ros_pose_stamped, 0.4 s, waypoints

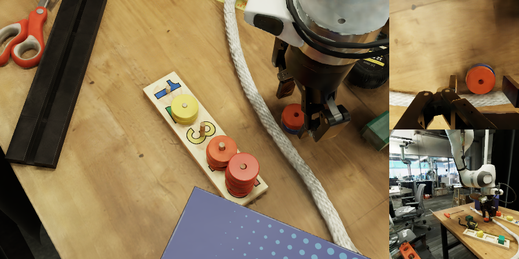R 600 2 23, 0 -1 -100, 35 94 -1, 57. Camera 911 149 571, -31 -35 -88, -75 66 0
pose: {position: {x: 0.6001, y: 0.0021, z: 0.0234}, orientation: {x: -0.179, y: -0.984, z: 0.007, w: 0.000}}
gripper: {position: 0.0574}

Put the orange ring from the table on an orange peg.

pose: {position: {x: 0.6003, y: 0.0036, z: 0.0232}, orientation: {x: -0.179, y: -0.984, z: 0.003, w: 0.001}}
